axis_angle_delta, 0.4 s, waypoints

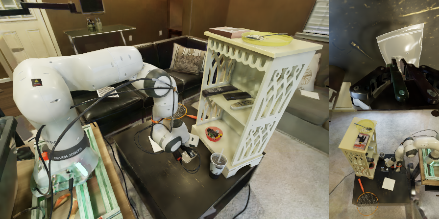R 580 8 36, 35 -4 -94, 12 99 1, 10. Camera 82 -498 900, 42 70 -58, 85 -52 -1

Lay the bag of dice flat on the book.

position: 0.6 1.4 16.4; rotation: 0.55 0.52 0.66 2.4; gripper: 0.0
